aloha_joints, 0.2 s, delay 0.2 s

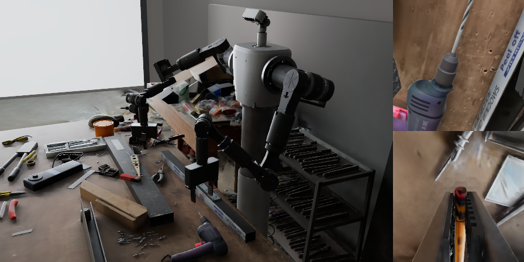R joints -34 55 22 -79 61 90 -25, 502 -383 34, -5 -8 -100, 91 -42 -1, 7. L joints -108 -86 112 -116 -14 131 42, 455 399 123, -1 0 -100, -95 -33 1, 80. Camera 944 1678 893, -32 -88 -34, -94 34 0
[-1.888, -1.501, 1.954, -2.026, -0.240, 2.285, 0.734, 1.00, -0.598, 0.956, 0.377, -1.385, 1.067, 1.576, -0.444, 0.09]

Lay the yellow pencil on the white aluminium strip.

[-1.888, -1.501, 1.954, -2.026, -0.240, 2.285, 0.734, 0.99, -0.571, 0.996, 0.380, -1.375, 1.068, 1.611, -0.440, 0.00]
